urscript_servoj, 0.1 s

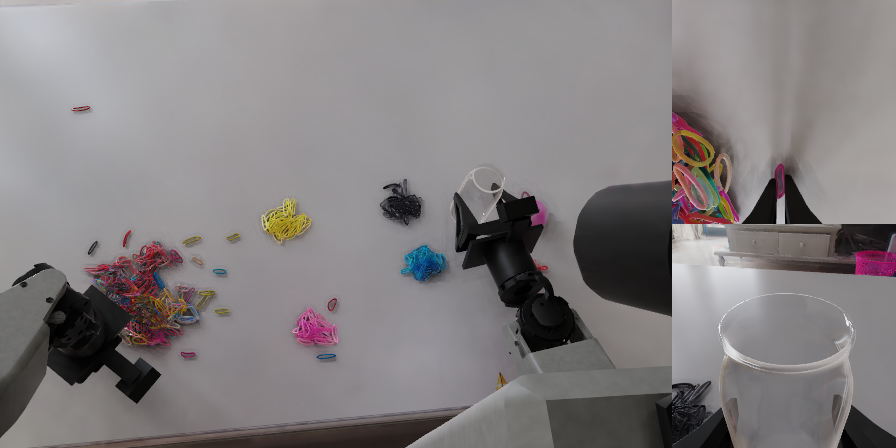R joints 21 -5 9 99 -1 1 2, 506 -128 57, 96 20 -19, 21 -98 0, 54. L joints -16 66 -24 -111 -43 -8 63, 325 386 12, 2 -2 -100, -76 65 -3, 5. Camera 98 165 938, 39 -10 -92, -7 -99 7
servoj([0.3627, -0.0806, 0.1649, 1.7282, -0.0126, 0.0239, 0.0328]) # right
rq_move(102) # right
servoj([-0.2772, 1.1562, -0.4103, -1.9294, -0.7577, -0.1405, 1.0958]) # left
rq_move(242) # left

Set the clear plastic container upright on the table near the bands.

servoj([0.3627, -0.0806, 0.1649, 1.7279, -0.0126, 0.0248, 0.0328]) # right
rq_move(117) # right
servoj([-0.2824, 1.1598, -0.4120, -1.9286, -0.7572, -0.1343, 1.1029]) # left
rq_move(254) # left
